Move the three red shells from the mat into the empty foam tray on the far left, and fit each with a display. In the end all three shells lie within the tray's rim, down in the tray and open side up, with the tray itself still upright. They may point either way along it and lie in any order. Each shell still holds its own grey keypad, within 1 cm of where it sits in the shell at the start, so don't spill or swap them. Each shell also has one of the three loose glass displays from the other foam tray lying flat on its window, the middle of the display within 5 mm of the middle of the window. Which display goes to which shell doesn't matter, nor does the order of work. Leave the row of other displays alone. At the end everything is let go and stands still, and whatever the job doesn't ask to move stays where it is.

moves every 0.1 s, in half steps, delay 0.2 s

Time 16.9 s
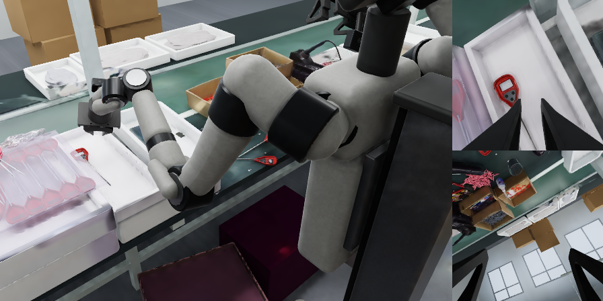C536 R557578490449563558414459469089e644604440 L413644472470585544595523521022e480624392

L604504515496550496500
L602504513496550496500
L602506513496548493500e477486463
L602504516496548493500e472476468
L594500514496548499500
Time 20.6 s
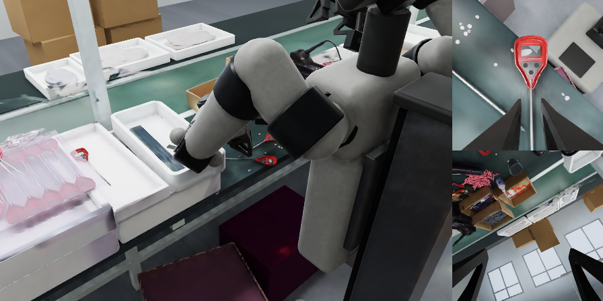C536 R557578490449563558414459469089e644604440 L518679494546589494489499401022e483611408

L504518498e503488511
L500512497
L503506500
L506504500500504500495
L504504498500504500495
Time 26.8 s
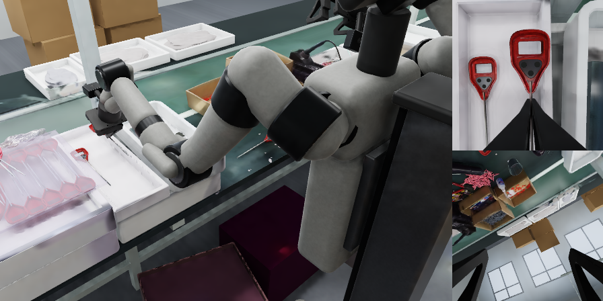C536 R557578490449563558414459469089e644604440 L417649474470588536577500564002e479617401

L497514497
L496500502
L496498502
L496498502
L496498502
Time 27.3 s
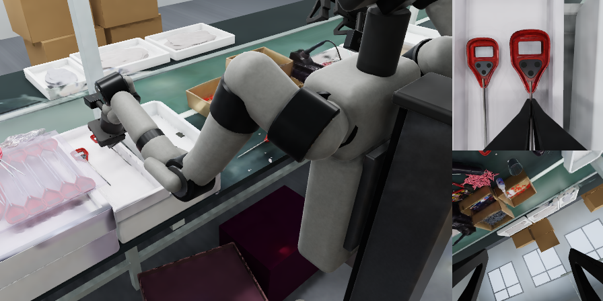C536 R557578490449563558414459469089e644604440 L418653470470589534575500566002e480621398

L496498502
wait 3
L500510500
L500522500
L498528496
L503532494
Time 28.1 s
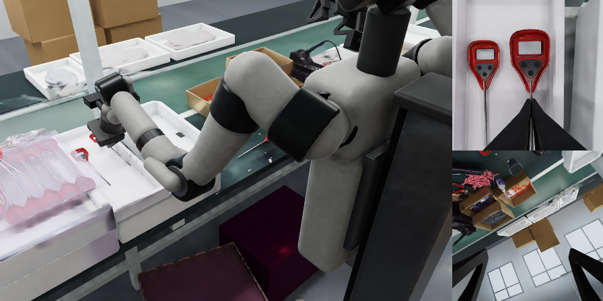C536 R557578490449563558414459469089e644604440 L417653471469588535575500566002e480621398

L503526494
L503520497e513510504
L503518497e513510507
L509514503
L509504505501502499514
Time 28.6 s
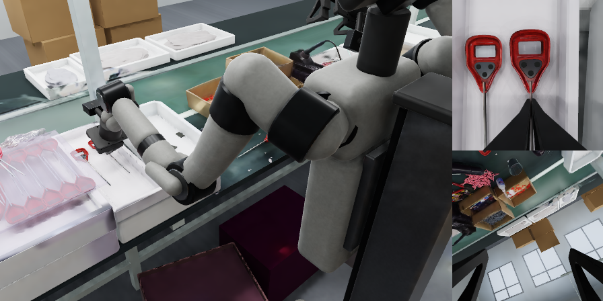C536 R557578490449563558414459469089e644604440 L415659469468588534574501567002e480623397

L504502501500502500514
L503502500500500500510
hold
hold
hold
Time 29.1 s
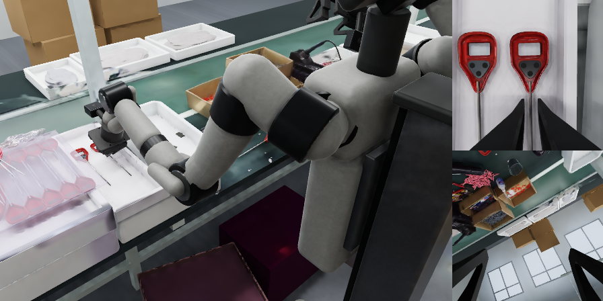C536 R557578490449563558414459469089e644604440 L416660470469589534575500566015e481623397

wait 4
L501492501
L500484500
L497470497
L493460496
L492446512501508501508
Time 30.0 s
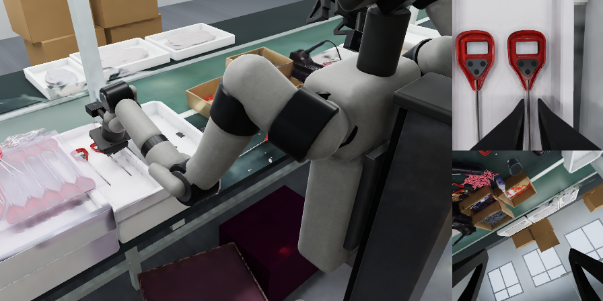C536 R557578490449563558414459469089e644604440 L417659470470589534575500566015e481623397

L497442527503516503508
L523446549506532503506
L550454560506542503500
L583470561506548503500
L601480553509546503500
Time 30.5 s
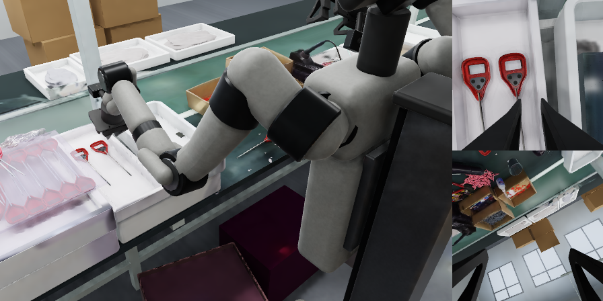C536 R557578490449563558414459469089e644604440 L421647477475588541584499554022e476617397

L616492548507546501500
L620502541506544500500
L622506540504544498500
L620504541507542498500
L619502542506544500500
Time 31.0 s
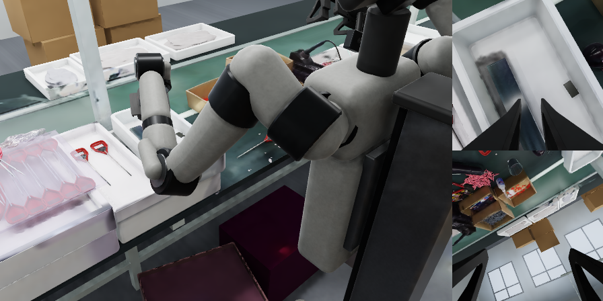C536 R557578490449563558414459469089e644604440 L449644491493584553599498515022e473615393

L620496544507544501500
L618494544507544501500
L616498543506542500500e497462527
L619502545506542500500
L623500549507544498500
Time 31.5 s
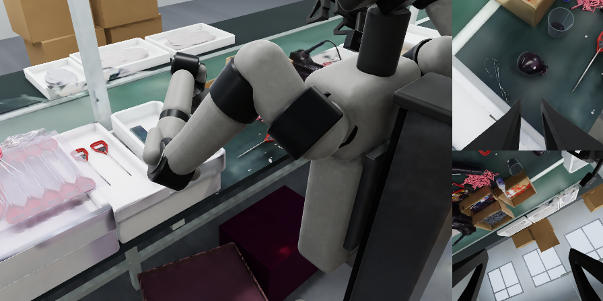C536 R557578490449563558414459469089e644604440 L481645502515581557597498477022e473611395

L622518548507544498500
L616534545506540500500
L606560536503536500500
L600576533503534500500
L577584526501528499500
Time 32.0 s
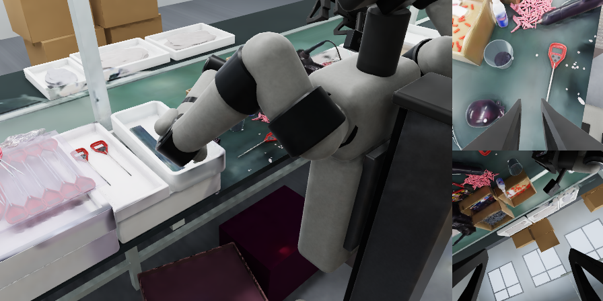C536 R557578490449563558414459469089e644604440 L511651513536578551582500443022e477605406

L564584519500522497500
L548576510500516497500
L541566506500514497500e539526517
L524534503499508499500
L513512498
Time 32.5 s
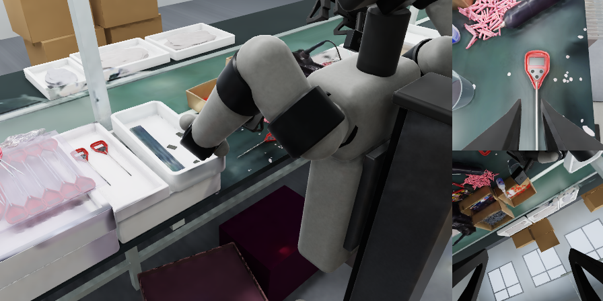C536 R557578490449563558414459469089e644604440 L527671518546577545569501428022e487608414

L500496503
L499498501
L497498500
L497498500
L494500500
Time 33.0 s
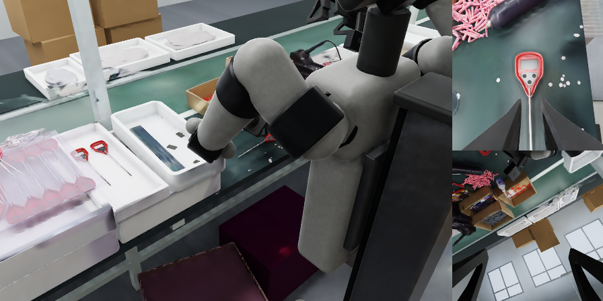C536 R557578490449563558414459469089e644604440 L530674518547577543567500426022e490610415

hold
hold
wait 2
L499516499
L499530499
L500534500
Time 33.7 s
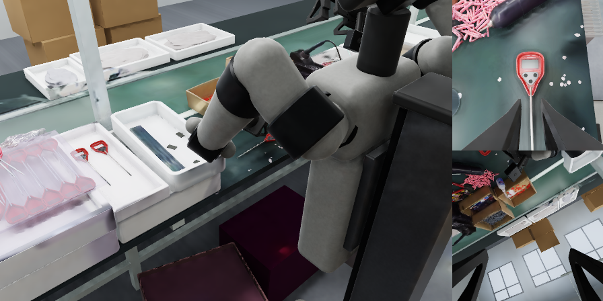C536 R557578490449563558414459469089e644604440 L530674518547577543567500426022e490610415

L507532501
L507522504
L509518503
L507512501
L507510501
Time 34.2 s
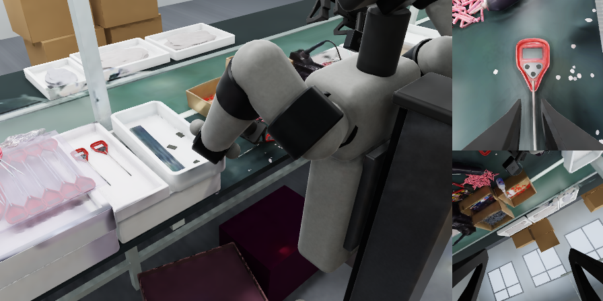C536 R557578490449563558414459469089e644604440 L528682518547577542567500426022e492612416

L506504503503502500495
L506500503503502500495
L504500501501502499494
L503502500500500500494
L503500500500500500495
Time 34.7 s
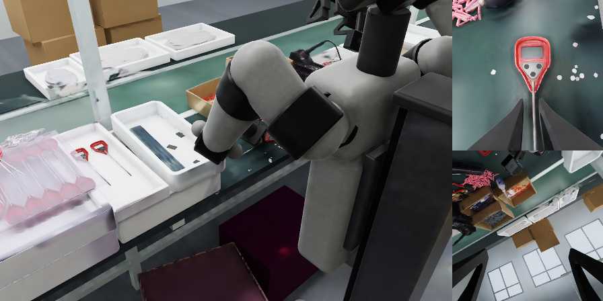C536 R557578490449563558414459469089e644604440 L529683518547577543567500426017e493612416

L504500501500500500495
L503500500500500500495
L501500501500500500495
hold
hold
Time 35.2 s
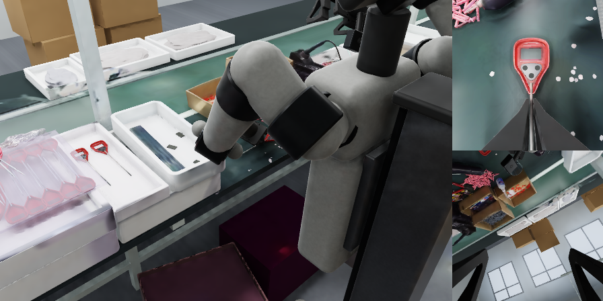C536 R557578490449563558414459469089e644604440 L529683518548577543567500425004e493612416

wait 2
L500482500
L501466499
L500442503
L492434503
L487440505
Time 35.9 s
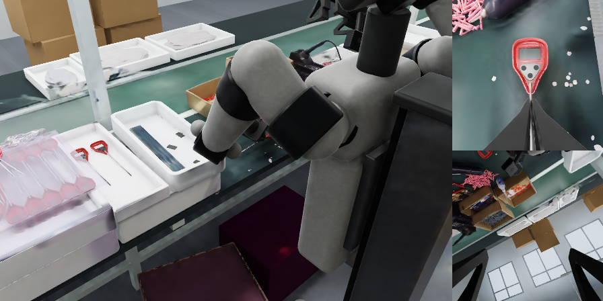C536 R557578490449563558414459469089e644604440 L530678519548576543567499426003e492612416

L487448505
L492474500
L491492497
L493500496
L496502496
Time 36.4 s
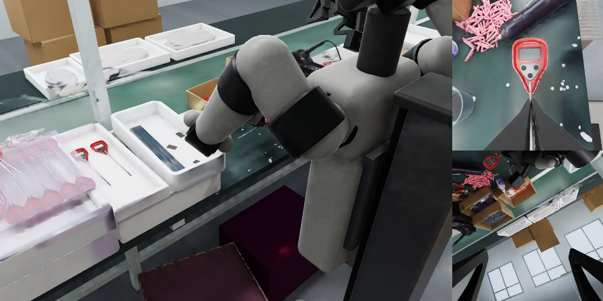C536 R557578490449563558414459469089e644604440 L529667520547577543567501425003e489607416

L497500497
hold
hold
hold
hold
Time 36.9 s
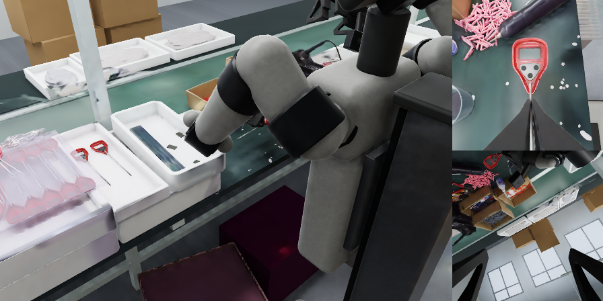C536 R557578490449563558414459469089e644604440 L529667520548577543567500425003e489607416

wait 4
L494476497500494500500
L488450495500488500500
L464416491503476503500
L441400484503468503500
L410416468503462503500
